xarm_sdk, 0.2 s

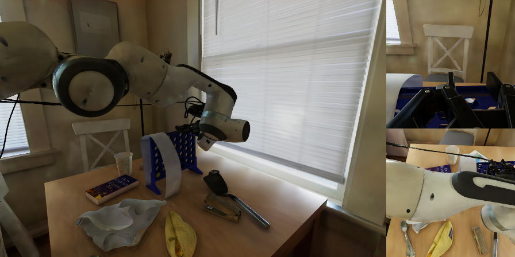R 767 141 262, 2 99 -11, 100 -2 0, 46. Camera 181 -517 461, 69 69 -23, 70 -71 -1
arm.set_servo_cartesian([767.0, 141.1, 262.2, -177.9, -83.8, 86.6])
arm.set_gripper_position(443)

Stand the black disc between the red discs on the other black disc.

arm.set_servo_cartesian([765.8, 138.7, 262.2, -177.6, -83.8, 86.7])
arm.set_gripper_position(438)
